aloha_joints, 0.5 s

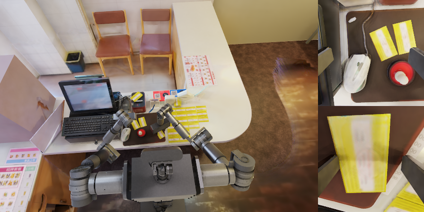R joints 147 -107 -124 -57 21 111 16, 431 -19 22, -1 0 -100, 41 -91 0, 63. L joints -120 -94 137 -115 -6 126 -50, 498 230 155, 34 0 -94, 0 -100 0, 80. Camera -139 8 1390, 51 -2 -86, -6 -100 -2
[-2.091, -1.648, 2.389, -2.016, -0.099, 2.191, -0.871, 1.00, 2.559, -1.860, -2.157, -0.986, 0.370, 1.945, 0.273, 0.79]

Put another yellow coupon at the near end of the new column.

[-2.091, -1.648, 2.389, -2.016, -0.099, 2.191, -0.871, 1.00, 2.563, -1.871, -2.185, -0.976, 0.383, 1.940, 0.263, 0.77]
